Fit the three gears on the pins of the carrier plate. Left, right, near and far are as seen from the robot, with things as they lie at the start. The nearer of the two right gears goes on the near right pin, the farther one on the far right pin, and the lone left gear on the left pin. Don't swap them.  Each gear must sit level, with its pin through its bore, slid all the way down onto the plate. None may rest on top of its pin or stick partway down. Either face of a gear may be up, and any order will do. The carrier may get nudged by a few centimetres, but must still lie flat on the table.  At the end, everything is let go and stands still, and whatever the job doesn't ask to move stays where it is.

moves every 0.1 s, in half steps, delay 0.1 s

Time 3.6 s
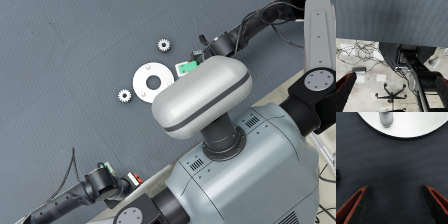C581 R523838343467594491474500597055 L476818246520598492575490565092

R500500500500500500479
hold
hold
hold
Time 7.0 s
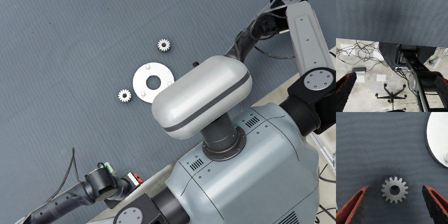C581 R523827319468594485457500590059 L476818246520598492575490565092

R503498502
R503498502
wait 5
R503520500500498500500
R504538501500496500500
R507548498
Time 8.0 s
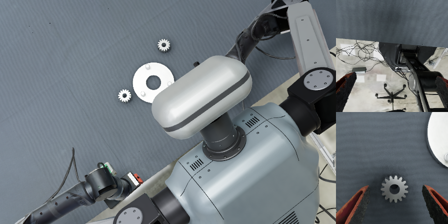C581 R523828319468594486455498589059 L476818246520598492575490565092

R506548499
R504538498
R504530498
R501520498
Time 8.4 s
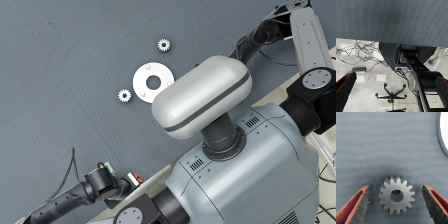C581 R524836319468594485455499589059 L476818246520598492575490565092

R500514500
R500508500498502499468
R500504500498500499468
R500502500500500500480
